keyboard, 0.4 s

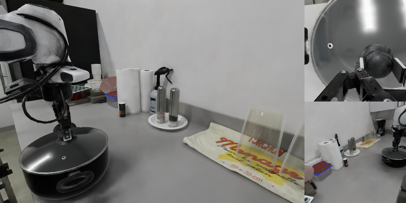R -265 248 432, 1 100 0, -60 1 80, 48. Camera 402, 0 31 95, 100 -2 0

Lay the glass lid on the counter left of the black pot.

> r4 x41
